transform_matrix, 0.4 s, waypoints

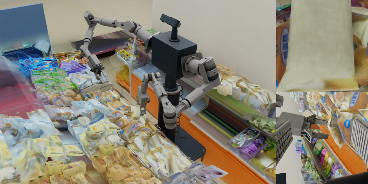R 388 -193 258, -1 94 -35, 12 -35 -93, 61. L 282 85 119, -8 -30 -95, 32 90 -31, 81. Camera 1116 1302 1274, -46 -68 -56, -83 56 0
right matrix: 0.993 0.119 -0.010 0.388 0.051 -0.350 0.935 -0.193 0.108 -0.929 -0.354 0.258; gripper: 0.061
left matrix: -0.944 0.320 -0.079 0.282 0.329 0.896 -0.298 0.085 -0.025 -0.307 -0.951 0.119; gripper: 0.081

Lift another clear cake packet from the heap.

right matrix: 0.993 0.120 -0.010 0.388 0.051 -0.350 0.935 -0.192 0.109 -0.929 -0.354 0.258; gripper: 0.063
left matrix: -0.947 0.313 -0.076 0.279 0.321 0.902 -0.290 0.066 -0.022 -0.299 -0.954 0.077
